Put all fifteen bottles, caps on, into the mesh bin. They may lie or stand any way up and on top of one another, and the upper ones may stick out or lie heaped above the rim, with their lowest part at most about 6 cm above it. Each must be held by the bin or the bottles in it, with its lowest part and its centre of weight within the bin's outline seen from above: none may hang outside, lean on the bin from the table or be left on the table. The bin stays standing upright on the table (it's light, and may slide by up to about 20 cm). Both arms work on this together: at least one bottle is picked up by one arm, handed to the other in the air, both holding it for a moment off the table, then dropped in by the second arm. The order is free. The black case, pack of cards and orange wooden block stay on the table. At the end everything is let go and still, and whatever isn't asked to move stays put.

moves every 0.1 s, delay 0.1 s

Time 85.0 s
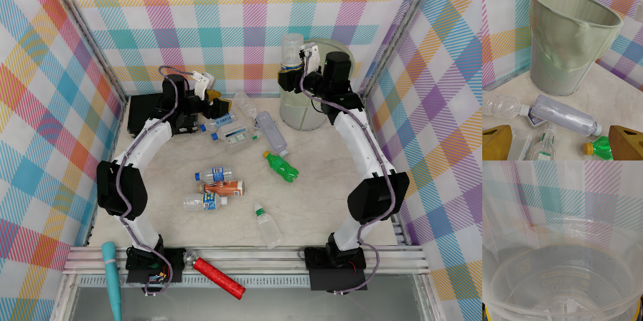C560 R534640420445525580583509555060 L482665409578534552560478423064

R534500523492512497490 L481518498496497521492
R538498528492513497490 L478525498496498525488
R542500529492514497490 L477532500495499527492
R543508527491515497490 L476543501493500528489
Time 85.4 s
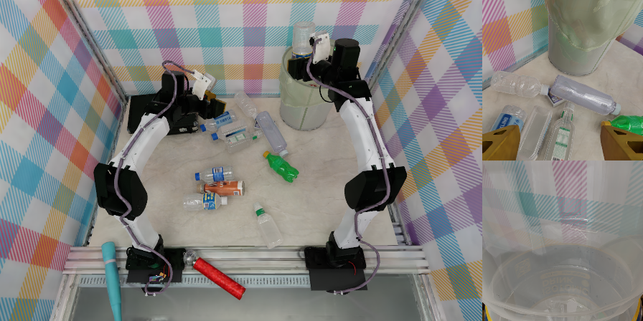C560 R543636427453528584588509546060 L477668409569548554565491425051

R542514527491515497490 L475552502491501529493
R541520526491514497490 L475557501490503529500
R541522526492514497490 L476556500491505529500
R541524525493515497490 L477553499492507528500
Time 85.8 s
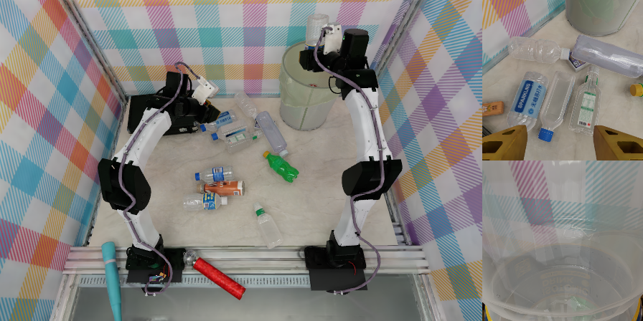C560 R554639436465534587594509534060 L471681410553568550565505424045

R541524525495515497490 L479550499492509527500
R540524524496515497490 L481550499492510526500
R540524525497515497490 L483550499492512526500
R531516519499512498490 L488537497493509518500
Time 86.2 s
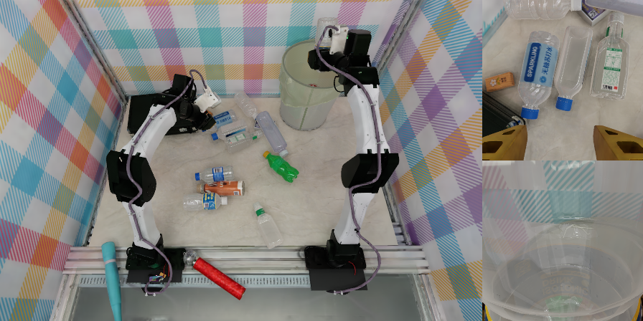C560 R564647442477540589597507522060 L464695411536583543556517419045

R528514517500512498490 L491533498493509516500
R526510517502511498490 L495529499494510514500
R526512518502511498490 L497529500494510514500
R523513517502509499490 L500526497494508511500
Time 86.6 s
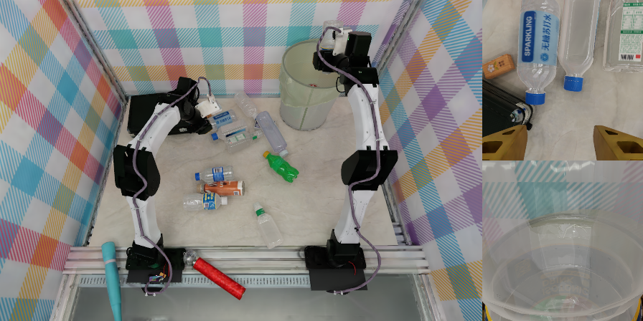C560 R570650445487541590599503513060 L461703412525589538546524414045

R521517516501509499529 L502519495494506507500
R519518515501509499529 L504512494495504503500
R517517514502509499521 L505509495495503501500
R516517513502509499500 L505509496495502501500
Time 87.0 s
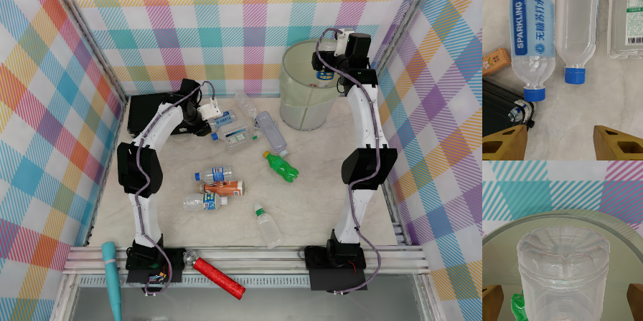C560 R573653447492540591600502508087 L460705411523590537542525413045

R515516512501508499500 L505509496495501500500
R514510511502508499500 L505509496496501500500
R514508511503507499500 L503507495496501500500
R513511511502507499500 L503504497
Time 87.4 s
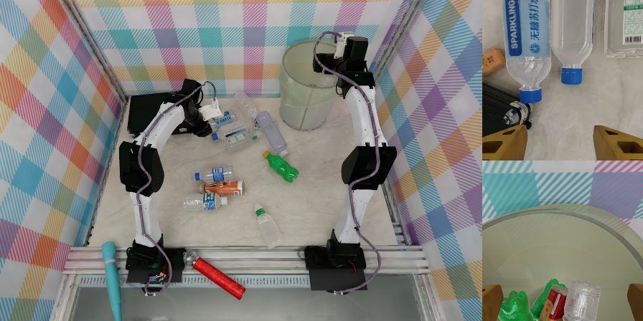C560 R575655449497540592600499503087 L461707411522592534541522412045

R510512509501506500500 L502501499
R509508508501505500500
R507508507501504501500 L502499500
R506508507501503501500 L502499500
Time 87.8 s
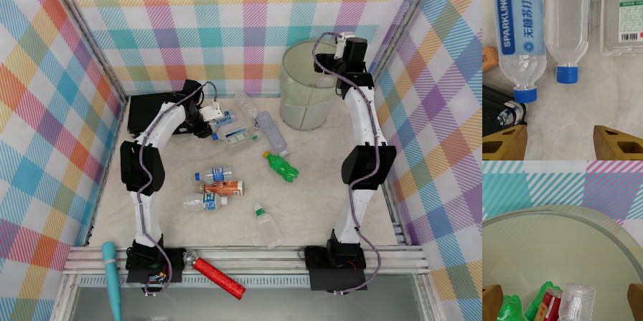C560 R576656450500539592600498501087 L461707410522592532541521411045

R506508507500503501500
R505508506
R504506504
R503502502
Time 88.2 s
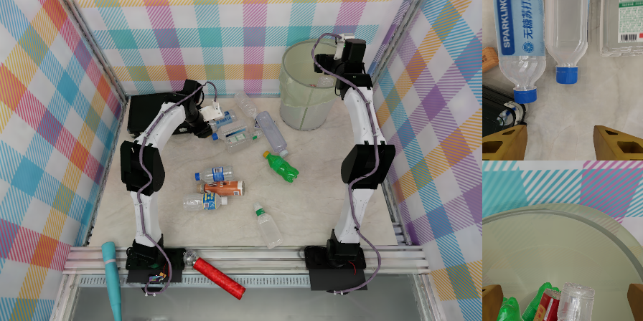C560 R577659451501540592600499499087 L461707410522592532541521411045

R502497501
R502496500
R502497500
R501497500
R501497500
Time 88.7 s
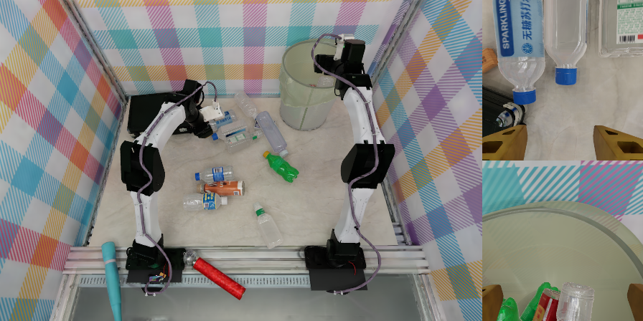C560 R578659451502540592600499498087 L461707410523592532541521411045

R500497500
R500497500
R500497500
R500497500
hold
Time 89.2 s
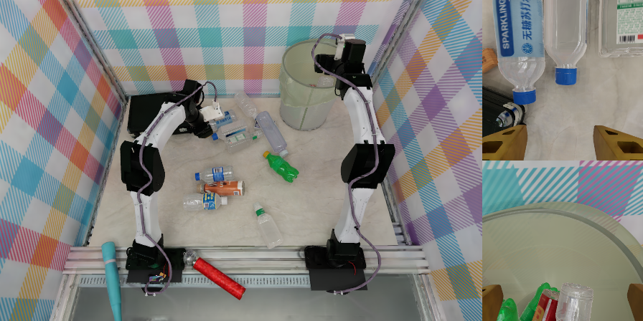C560 R578658451502539592600499498087 L461707410523592532541521411045

hold
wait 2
R496496486497499500500
R493491473494498500500
R493492473494498500500
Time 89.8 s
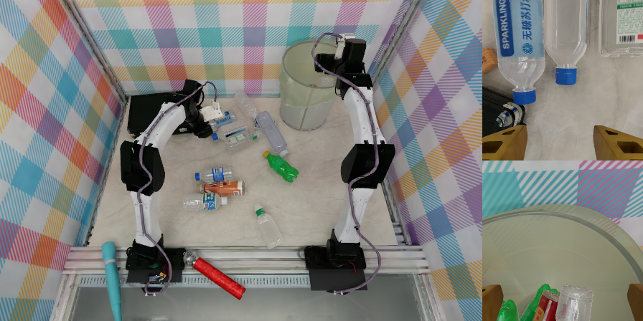C560 R578659451502540592600499498087 L461707410523592532541521411045

R488487461494497500500
R484481452496497500500
R479482444496495500500
R476482443497495500500
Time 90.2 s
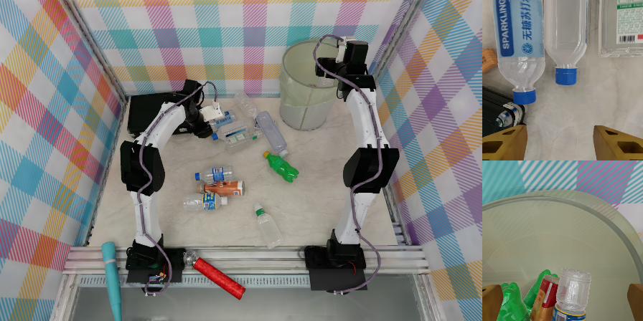C560 R577656440501545590600499499087 L461707410523592532541521411045

R471487445497494500500
R469495448496493500500
R470503449495493499500
R471507450495493499500
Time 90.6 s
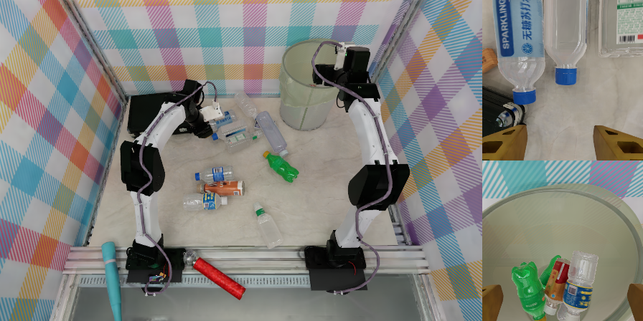C560 R570654428497546589600499504087 L461707410523592532541521411045

R471510451495492499500
R470510452496492499500
R469512454496491499500
R468515457496491499500
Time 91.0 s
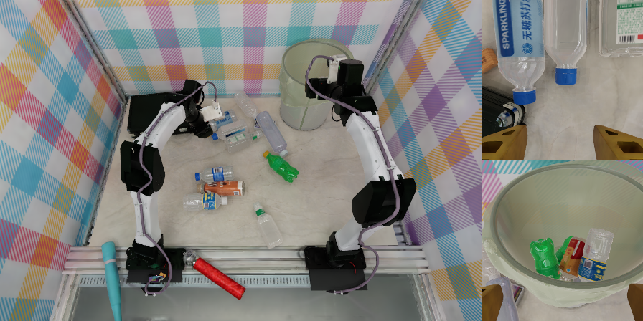C560 R562658416491550586599499510087 L461707410523592532541521411045

R468518461495491499500
R468521464495490499500
R468524468494490498505
R469526470493490498505
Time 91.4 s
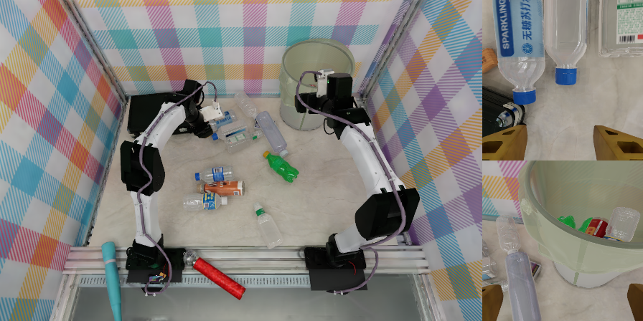C560 R552667407484556581598499520090 L461707410523592532541521411045

R468528475492490498500
R470530478490491497500
R470534482488491496500
R471542485484491495500
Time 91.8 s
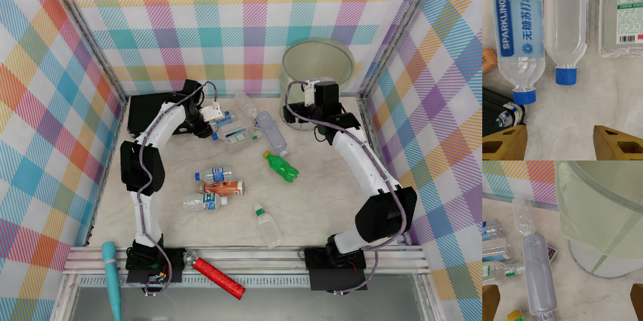C560 R543673404478561576596499528091 L461707410523592532541521411045

R473552491479492493500
R474551494478492492500
R476542498478493492500
R478536498477493492500
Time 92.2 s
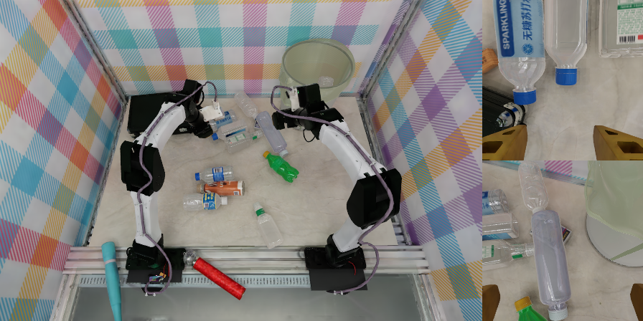C560 R535687408479575562595500533091 L462707410523592532541521411045

R485526493482495493500
R489527490481495492500
R491527486480495492500
R490525491480495492500
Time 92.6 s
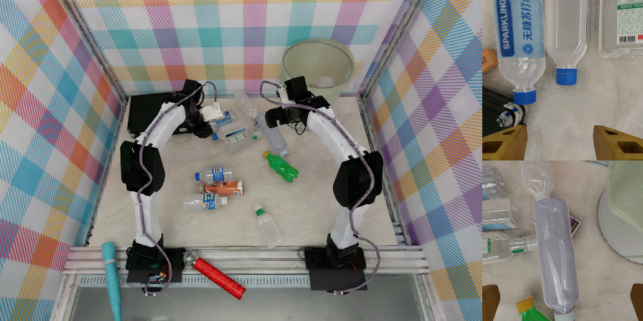C560 R531693413481583552594500534092 L462707410523592532541521411045

R493524486482495493500
R495523481482495493500
R496520480482495493500
R495517482484495494500
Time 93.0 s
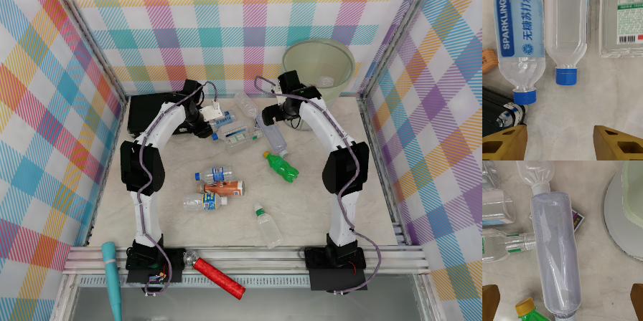C560 R530697415484589544594500534092 L462707410523592532541521411045

R496518481484495494500
R497519478483495493500
R496518480484495494500
R496517479485495494500
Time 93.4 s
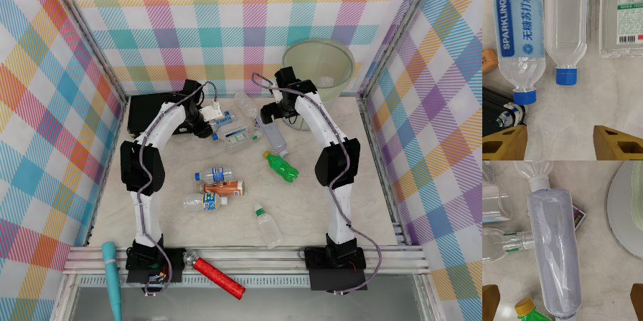C560 R529699418486592538594500534092 L462707410523592532541521411045

R498515476486495494500
R498511475488495495500
R498509476490495496500
R497508477491495496500
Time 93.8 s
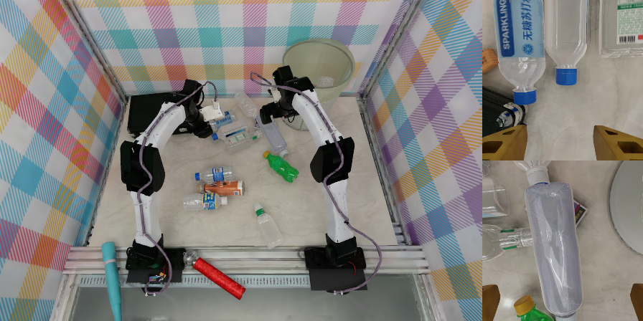C560 R530701417488594533594500534092 L462707410523592532541521411045

R497507479492496497500
R497506482493496497500
R500505487495498498500
R502504491496499499500
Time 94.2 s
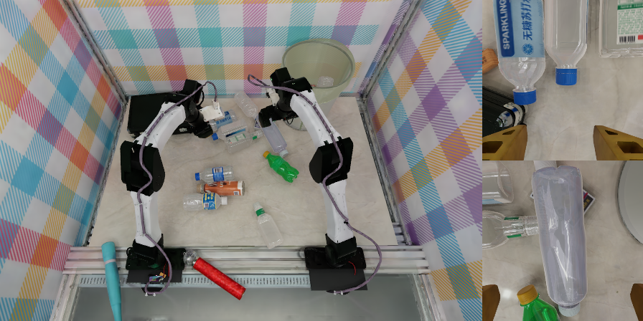C560 R528702413489595527593500538092 L462707410523592532541521411045

R502503495
R502502497
R501502498
hold
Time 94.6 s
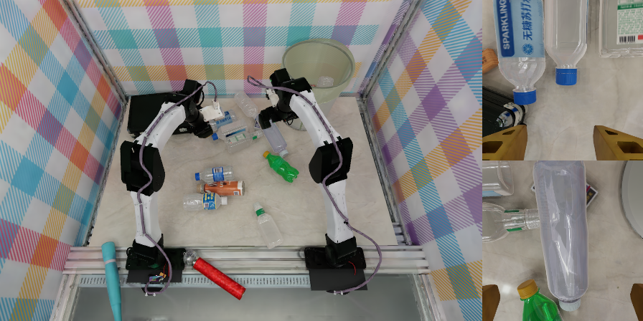C560 R529703412489596526592500538092 L462707410523592532541521411045

hold
R501498501
R501497501
R500497501
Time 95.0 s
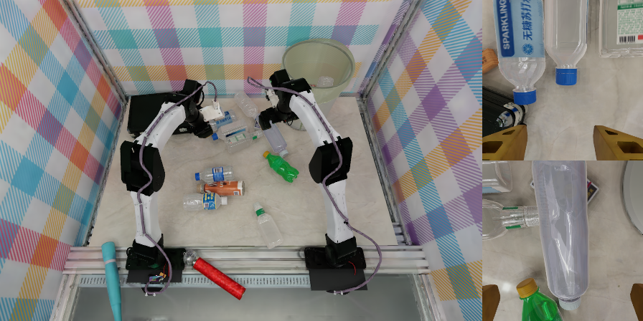C560 R529703412490596526592500538092 L462707410523592532541521411045

R500497501
R500497501
R500498501
R500498501
R500498501
R500498500
R500498500
R500498500
R500498500
R498510503499499499500 L502510497505500501500
R497521506499498499500 L505521495510501502500
R496532508498497499500 L506530497512501503500
R495543511497496498500 L507523509515500502500
R494548514497496498500 L506514523516499501500
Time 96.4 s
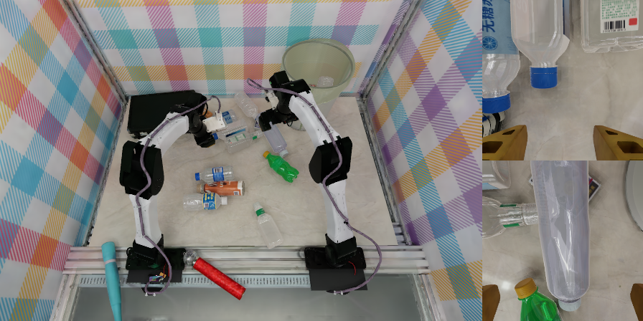C560 R529707411490597524592500539092 L464720406521592534538524411045

R493552516497496499500 L504513526514499500500
R494551514498496499500 L502517523509498501500
R494545513499497500500 L502527517504499501500
R493538512 L500534511
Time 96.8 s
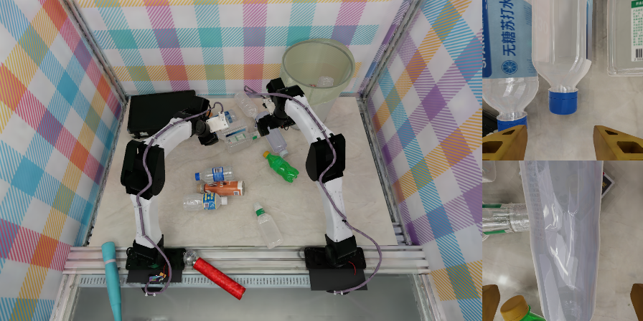C560 R528719413492598520591499542092 L466721414523586545539534414045

R493529511 L499529505
R494527509 L499522504
R495528508 L499519504
R495528508 L499521504
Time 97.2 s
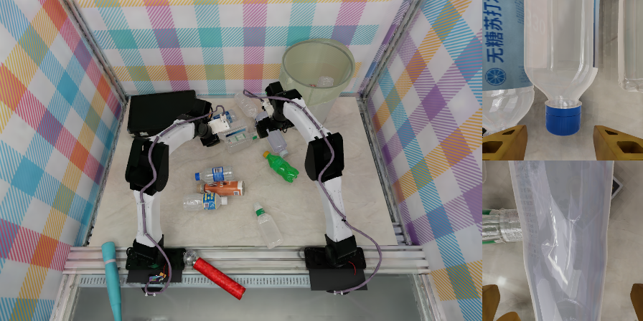C560 R527722415491597521591499542092 L467726416523586545539534415045

R495529507 L499523502
R495529506 L499522502499499503500
R496529506 L499520503
R496528506 L499520503
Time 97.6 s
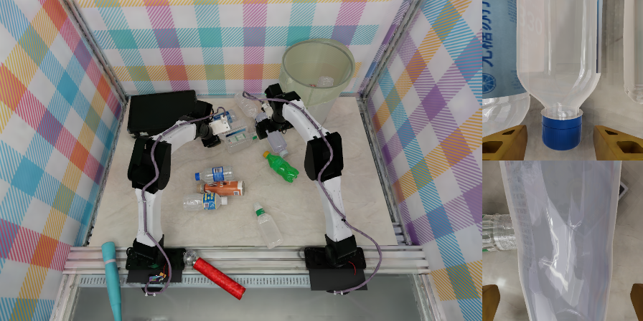C560 R527725416491597521591499542092 L467730416523586545539534414045

R496526505 L498518502
R496523504499498501479 L497515501499499502492
R497521503499498501479 L496512500499499502492
R496520503499499501489 L497511500499499502495
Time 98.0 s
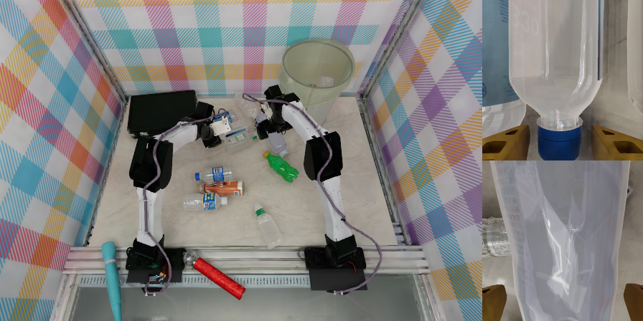C560 R527727416491597522591499542072 L468731417523586545539534414038

R496519502 L496511500
R496518503 L496511500
R497516502 L496510499
R498512501499499500467 L497507499499499502470
